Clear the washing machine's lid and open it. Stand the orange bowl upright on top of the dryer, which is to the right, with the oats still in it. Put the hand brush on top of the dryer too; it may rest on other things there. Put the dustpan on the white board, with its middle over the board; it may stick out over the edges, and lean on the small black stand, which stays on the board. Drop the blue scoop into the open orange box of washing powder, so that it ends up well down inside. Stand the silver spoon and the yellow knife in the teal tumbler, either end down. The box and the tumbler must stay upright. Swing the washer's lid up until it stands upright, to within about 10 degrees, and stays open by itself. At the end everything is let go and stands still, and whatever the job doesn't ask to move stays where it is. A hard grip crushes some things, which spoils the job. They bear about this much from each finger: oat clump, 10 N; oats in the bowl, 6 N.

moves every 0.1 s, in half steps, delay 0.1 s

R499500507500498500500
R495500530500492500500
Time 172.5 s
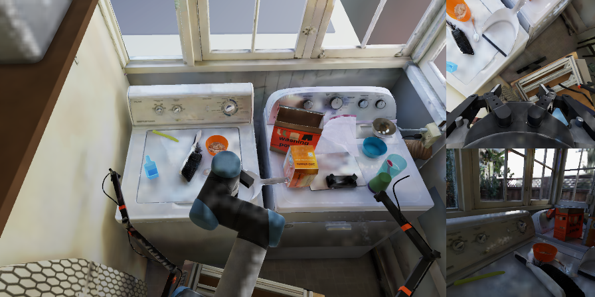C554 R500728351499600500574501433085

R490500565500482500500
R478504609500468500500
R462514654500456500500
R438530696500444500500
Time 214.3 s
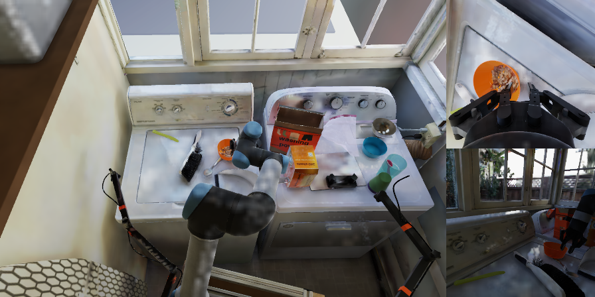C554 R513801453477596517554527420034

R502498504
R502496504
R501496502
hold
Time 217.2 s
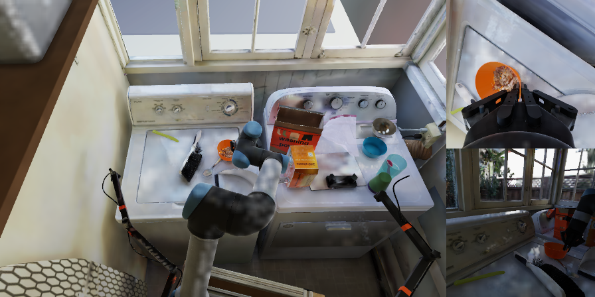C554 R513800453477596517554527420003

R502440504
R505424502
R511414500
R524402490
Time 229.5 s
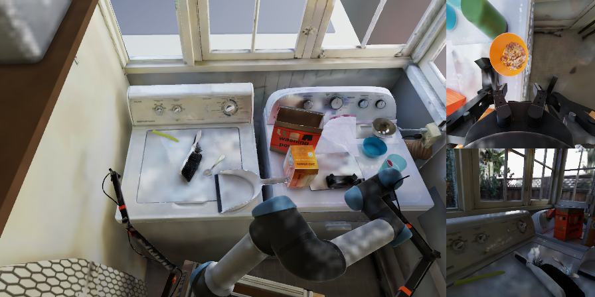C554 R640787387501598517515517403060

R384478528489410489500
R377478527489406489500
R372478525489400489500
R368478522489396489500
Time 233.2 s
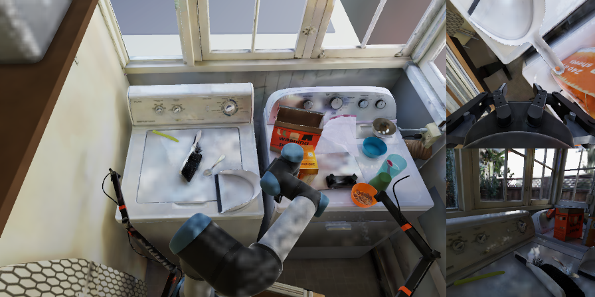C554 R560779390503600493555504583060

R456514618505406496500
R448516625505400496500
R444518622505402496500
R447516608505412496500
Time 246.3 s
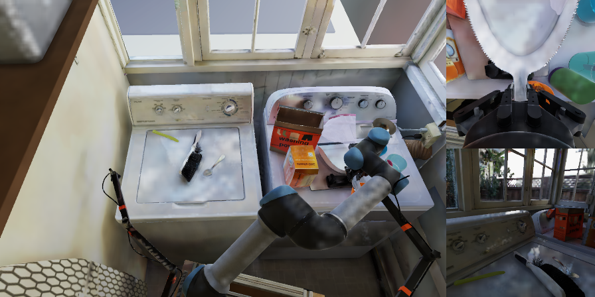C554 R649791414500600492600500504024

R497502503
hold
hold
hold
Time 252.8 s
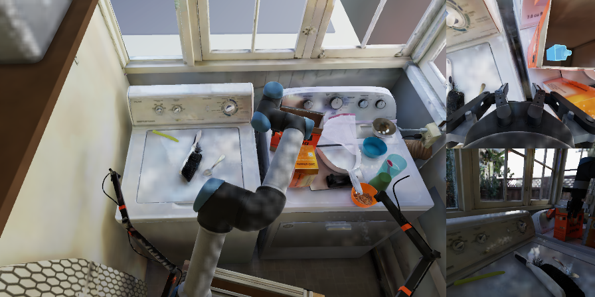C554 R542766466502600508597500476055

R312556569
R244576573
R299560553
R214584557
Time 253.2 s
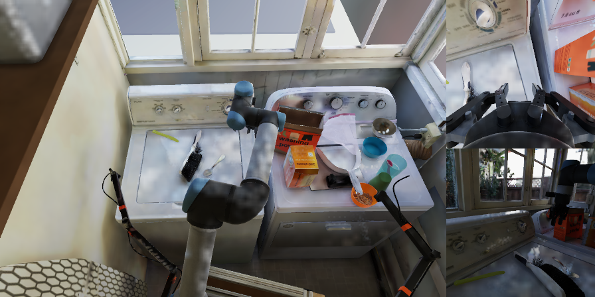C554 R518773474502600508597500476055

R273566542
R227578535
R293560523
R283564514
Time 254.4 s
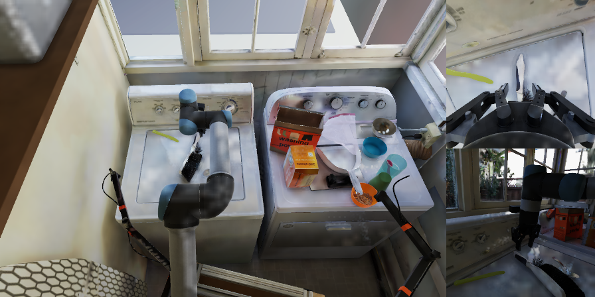C554 R462789482502600508597500477055

hold
hold
R504500498
R504498500
R504498500
R504498498
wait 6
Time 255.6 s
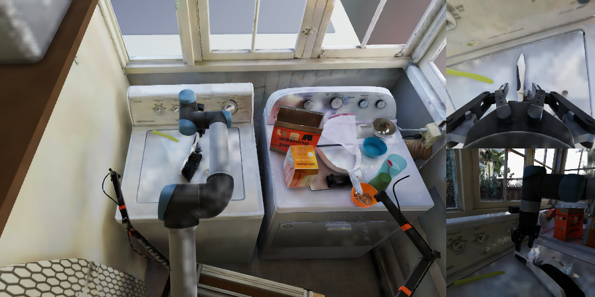C554 R462790482502600507597500477055

hold
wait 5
R500532506
R503590512502502499500
R504620516
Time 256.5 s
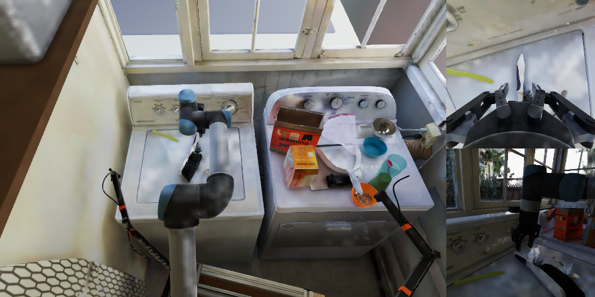C554 R462791482502600508597500477055

R505612511
R503586507
R503556503
R503534501
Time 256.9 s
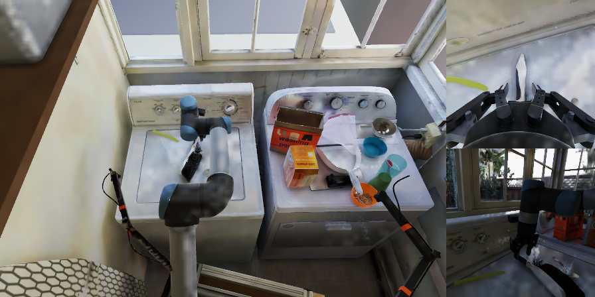C554 R462802483502600509597500476055

R502524499
R502518499
R502514499
R502510499
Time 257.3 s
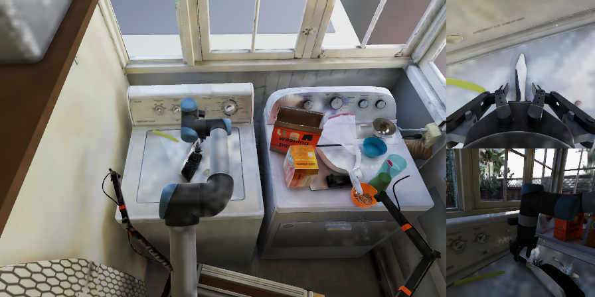C554 R462803484502600509597500476055

R500506500
hold
hold
R500496500
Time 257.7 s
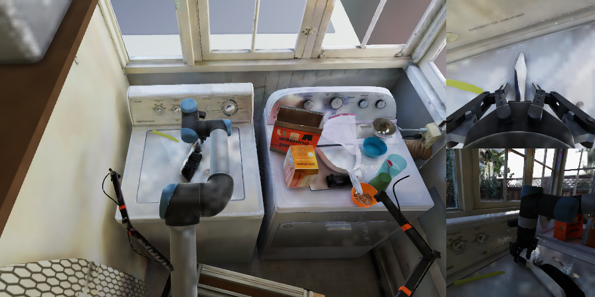C554 R463805483502600508597500476055

R500494500
R500494500
R500494500
R500494500
R500494500
R500494500
R500494500
R500496500
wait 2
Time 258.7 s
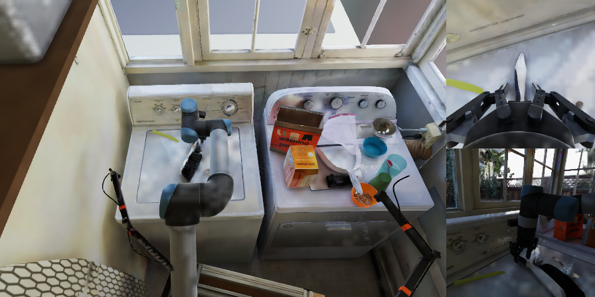C554 R463805483502600508597500476055

hold
hold
R500502500500500500460
R500502500500500500460
R500502500500500500460
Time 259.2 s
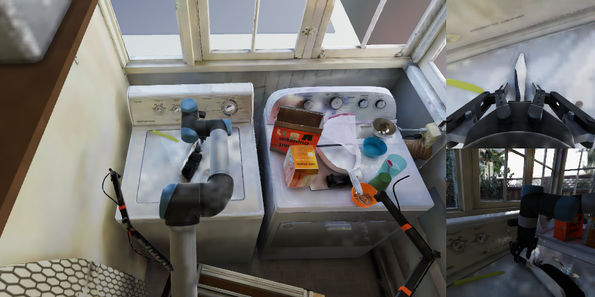C554 R463804483502600508597500476055

R500500500500500500460
R500500500500500500460
R500500500500500500474
R500500500500500500477
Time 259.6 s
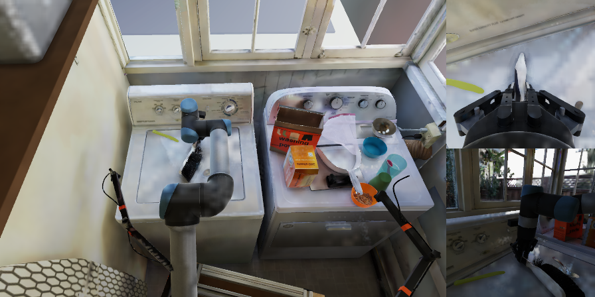C554 R463805483502600508597500476023

R500500500500500500477
R500500500500500500477
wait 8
R502474499500516500490
R504450498500534500490
R530414479500550500490
R556386462500560500490
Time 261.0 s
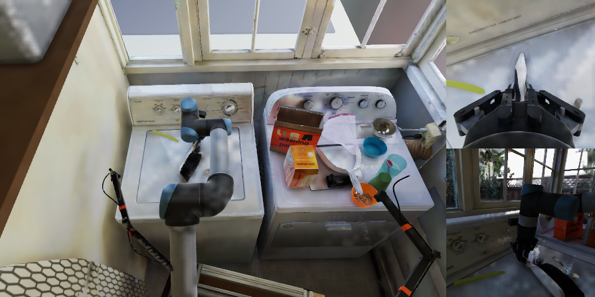C554 R463802483503600508595500468023

R580370443500566500490
R600364428500568500490
R581396440500552500490
R588396436500552500490
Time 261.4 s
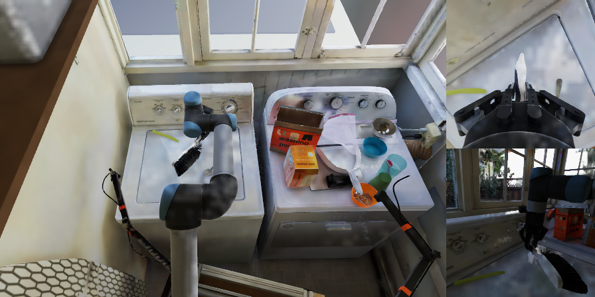C554 R473786476505600507583500444023

R591396432500554500490
R601386426500558500490
R611376418500564500490
R587402434500550500490
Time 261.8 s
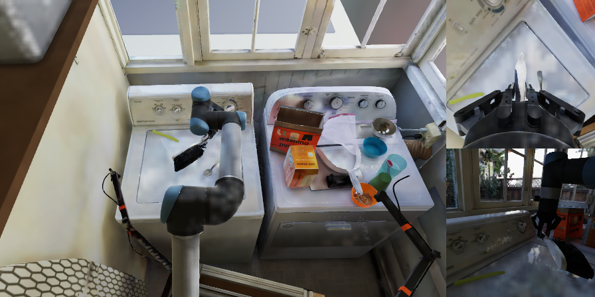C554 R484774469506600506568500427023

R589400433500552500490
R592396430500554500490
R572418444500542500490
R552442459499530498490
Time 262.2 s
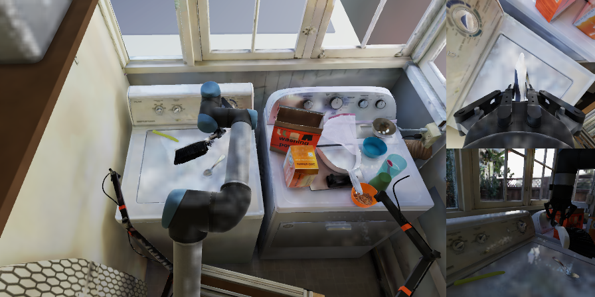C554 R493763462507600505553500415023

R531466476497518499490
R516484487497510499490
R508492492
R503494497
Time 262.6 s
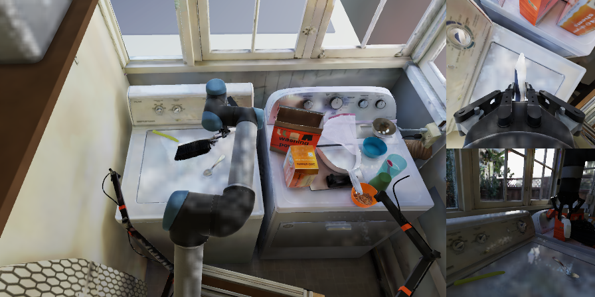C554 R498758458508600503544499410023

R502494499
R501496502
hold
hold
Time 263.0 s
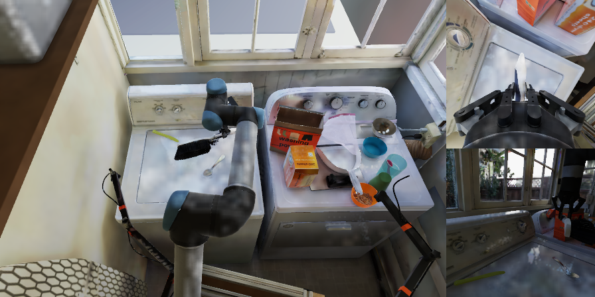C554 R499757457508600503543499410023

hold
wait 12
R519500494
R577498481500506500490
R663496459500512500490
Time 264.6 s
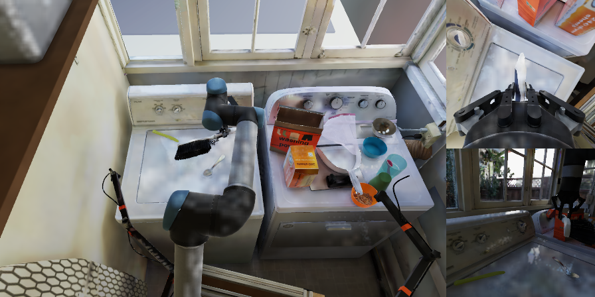C554 R499757458508600503543499410023

R756490423503520501490
R727488430503518501490
R783486390502524499490
R714488410502518499490
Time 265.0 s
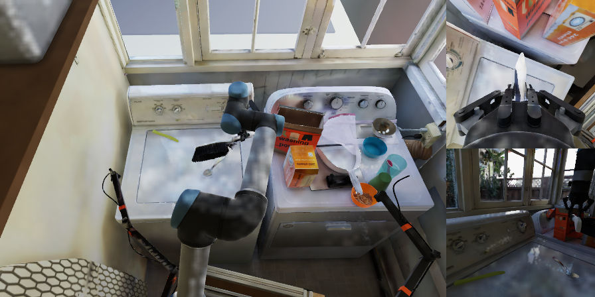C554 R526758450508600502537499407023

R765488367502524499490
R702488391502518499490
R749490343502524499490
R688490373502518499490
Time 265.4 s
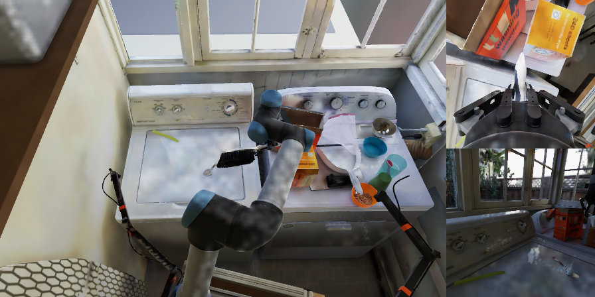C554 R552757438508600502529499404023

R724492325502522499490
R668492362502518499490
R690494325502522499490
R687496304500522500490
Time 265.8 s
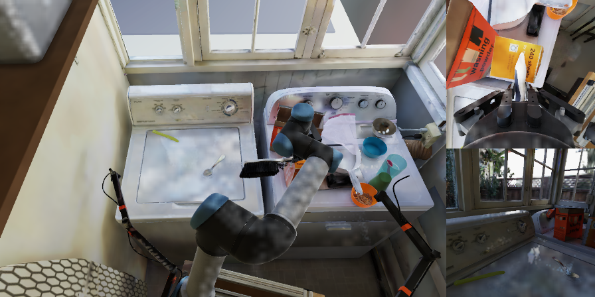C554 R579758419508600501520500402023

R648496340499518498490
R634498341499518498490
R599496373501514497490
R567496410501510497490
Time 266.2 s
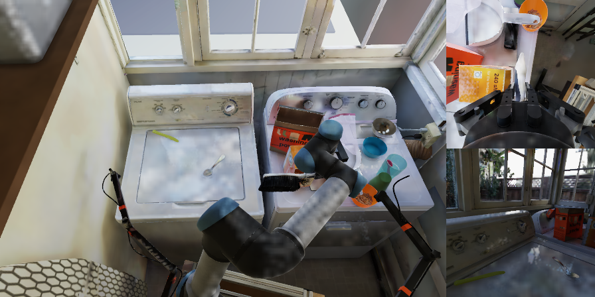C554 R597758399508600500512499401023

R540494440502506499490
R521492467
R510492483
R505492491
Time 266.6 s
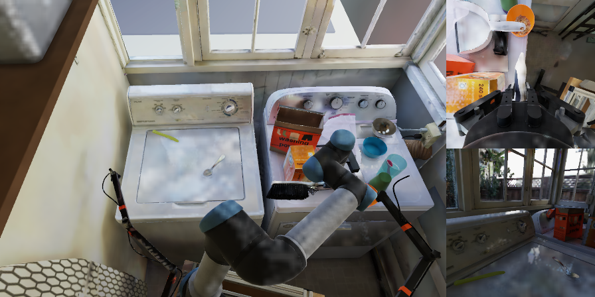C554 R602758392508600500510500401023

R502492495
R500492496
R499494498
R499496498
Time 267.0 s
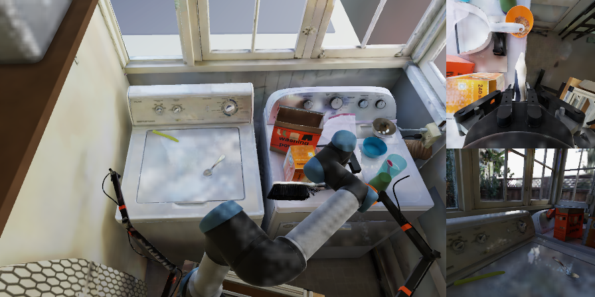C554 R603758391508600501510500400023

hold
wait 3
R513528512
R546594537500504500490
R583684565500508500490
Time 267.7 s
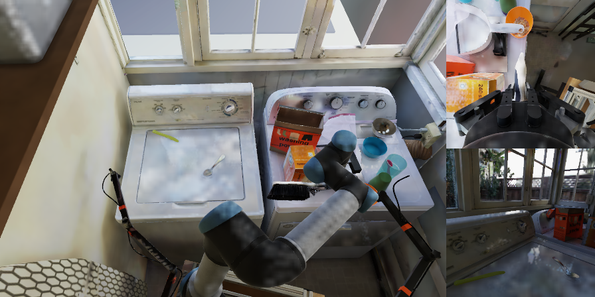C554 R603759392509600501510500400023

R610768584500510500490
R594734571500508500490
R589750565499508498490
R567712548499508498490
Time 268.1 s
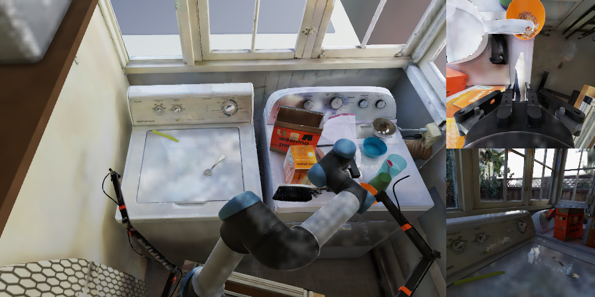C554 R613782400508600501507500400023

R549656534499506498490
R531602522
R518558512
R509530507
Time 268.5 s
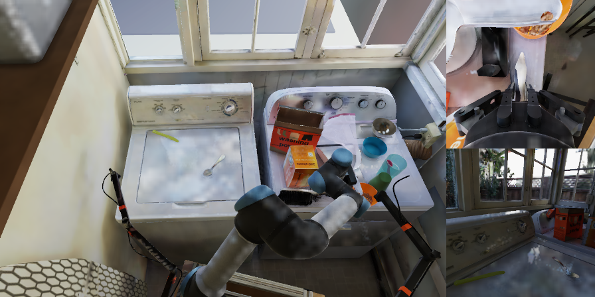C554 R620803404509600500504500400023

R506516504
R505508502
R503502503
hold
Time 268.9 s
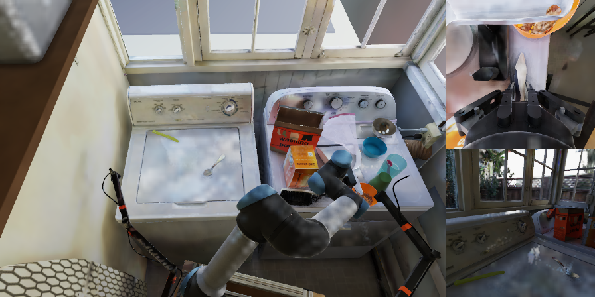C554 R621806405509600500504500400023

hold
R497496499
R497496499
R497498499
R497498499
R497496499
R497496499
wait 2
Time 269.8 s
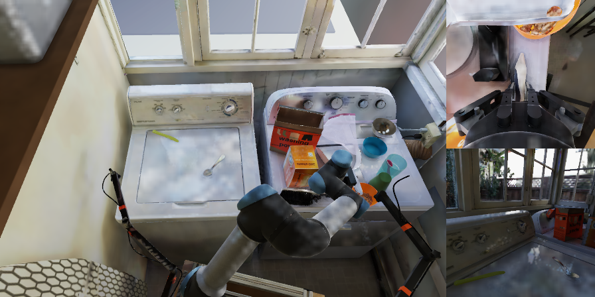C554 R621806405509600500504500400023

hold
hold
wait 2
R500502500500500500515
R501502502500500500515
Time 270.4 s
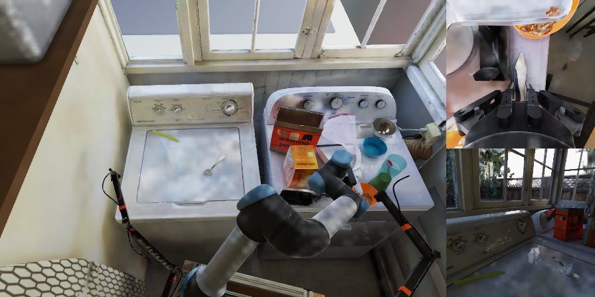C554 R621805405509600500504500400023

R501502502500500500515
R501502502500500500515
R501500502500500500509
hold
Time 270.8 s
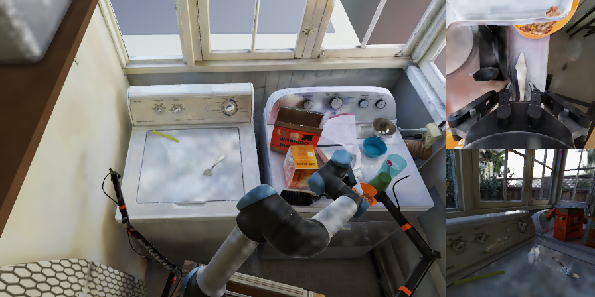C554 R621805405509600500504500400038

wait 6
R499478498
R499454498
R491412482
R480376467
R469354446
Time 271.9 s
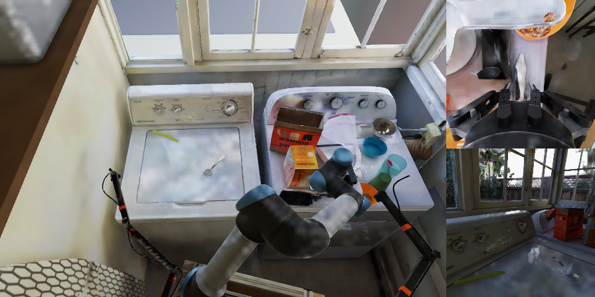C554 R620800404509600500504499400038

R460342428
R465378436
R460378428
R455376423
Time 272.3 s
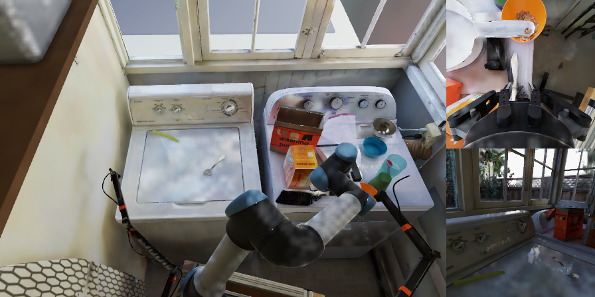C554 R616784398509600500504499400038

R452364414
R447354407
R458386424
R455382423
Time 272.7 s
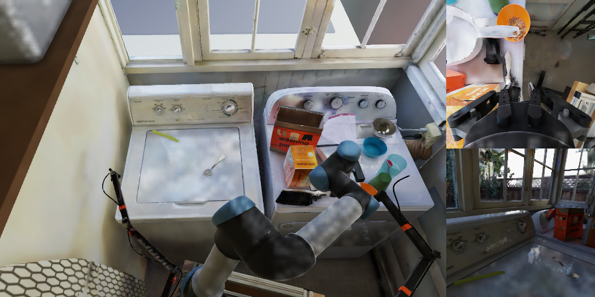C554 R610767388509600500504500400038

R454380419
R449368413
R444356406
R456388425
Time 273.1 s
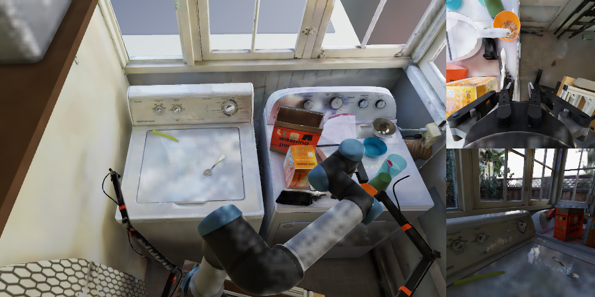C554 R605755380509600500504500400038

R455384423501500502500
R454380419
R463402437
R474428452
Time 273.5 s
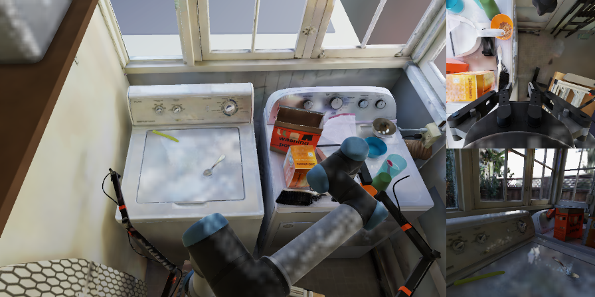C554 R599739370508600500504500400038

R484454472
R493474483
R498484490
R500490494
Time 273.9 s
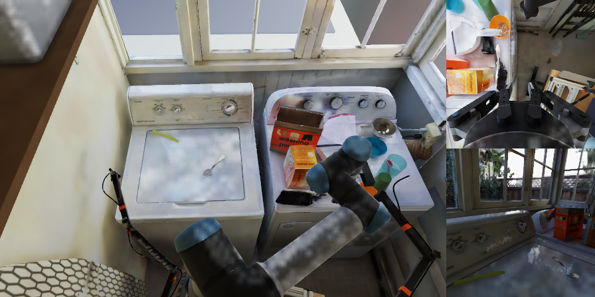C554 R597734367508600500504500400038

R500492496
R501496497
hold
hold
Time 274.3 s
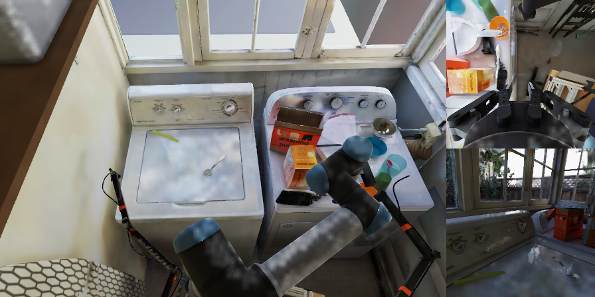C554 R597733366508600500504500400038

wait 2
R496506517499496503500
R481520564499486507500
R453544634496472517500
R410576712494456528500
R417570688494462526500
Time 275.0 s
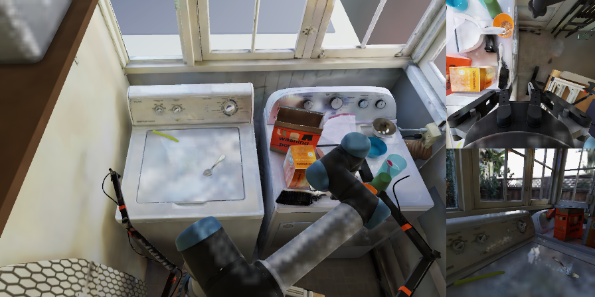C554 R595735373506600500509500400038

R369600740492452534500
R393580682494462526500
R335614730488452533500
R362592676491462525500
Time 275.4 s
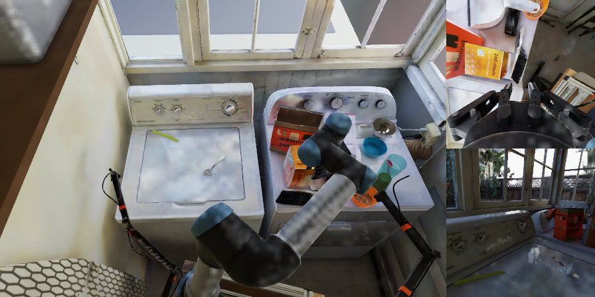C554 R581745401492600497529500404038

R294632719485450532500
R331606667489462526500
R259644697483450533500
R306616645487462525500
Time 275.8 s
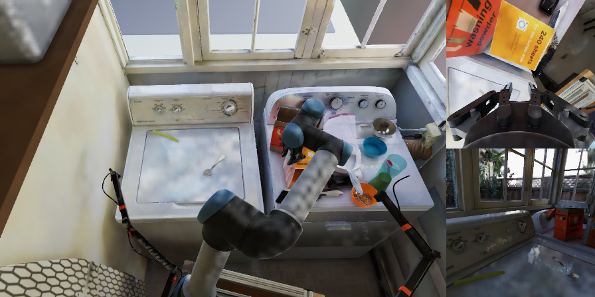C554 R563757422483598491544500410038

R351590605488472518500
R294620615483464522500
R337594587487472516500
R266632603481462523500
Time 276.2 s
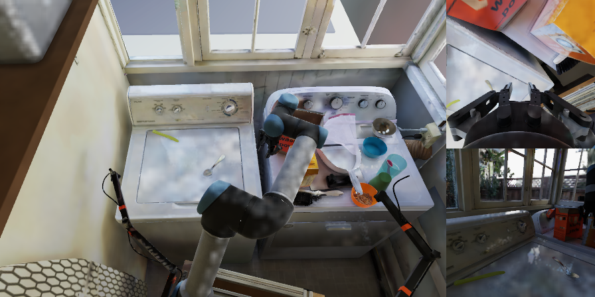C554 R539771440475595482558500418038

R311606576485470517500
R269628575482466520500
R324600551486474514500
R312606543485474515500
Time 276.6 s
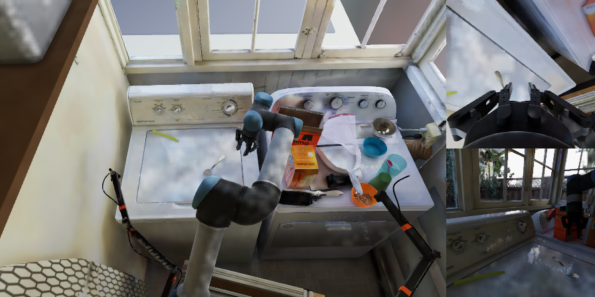C554 R514784450471592473568500427038

R342590531486478512500
R382568518489484509500
R422548510492490506500
R456530503495494504500
